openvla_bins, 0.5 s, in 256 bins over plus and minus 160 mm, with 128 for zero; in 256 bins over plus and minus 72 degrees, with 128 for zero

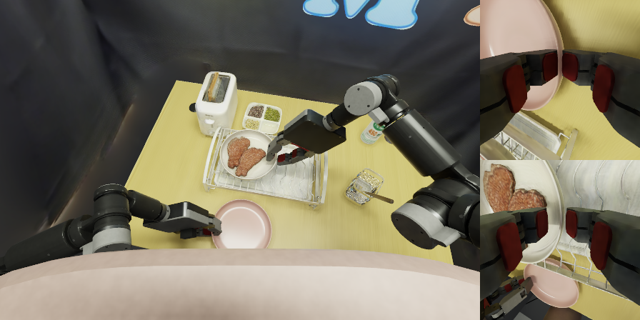R 124 -5 832, -44 35 83, 88 37 31, 29. L -89 247 793, 41 42 81, -91 22 35, 9. Base. Head 0 62. Camera 843, 0 -48 -88

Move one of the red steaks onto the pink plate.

130 138 93 133 142 162 33 117 118 113 128 123 131 65 128 128 128 128 128
